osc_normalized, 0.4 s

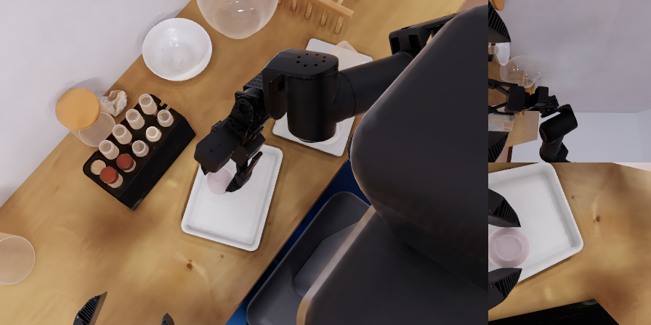R 301 25 71, -1 50 -87, 100 0 -1, 49. L 248 263 260, 34 -93 17, -94 -34 0, 94. Camera 140 150 951, 16 -20 -97, -78 -62 0

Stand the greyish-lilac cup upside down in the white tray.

[-0.019, 0.017, -0.091, 0.000, 0.000, 0.000, 0.19, 0.000, -0.005, 0.001, -0.004, 0.004, -0.001, -1.00]
